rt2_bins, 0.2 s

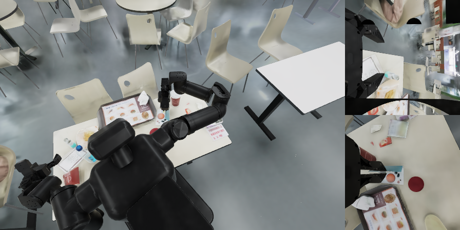R 303 -409 112, 5 -4 -100, 65 76 1, 9. L 481 358 109, 79 -17 -59, -23 -97 -2, 108. Camera -237 -17 1055, 41 -35 -84, -65 -76 0

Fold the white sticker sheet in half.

0 134 135 126 128 128 128 255 128 128 128 128 128 128 0
